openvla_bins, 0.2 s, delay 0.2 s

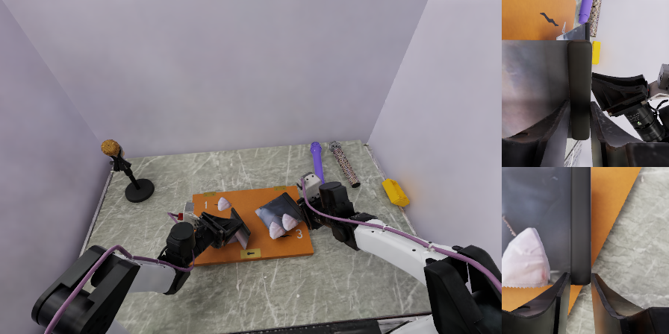R 176 153 821, -35 -7 93, 85 -45 28, 20. L -45 173 778, 60 -44 67, 17 -75 -64, 20. Camera 808, -3 -67 -75

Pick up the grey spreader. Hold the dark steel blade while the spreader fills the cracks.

138 132 139 130 131 133 0 127 123 121 124 126 129 0
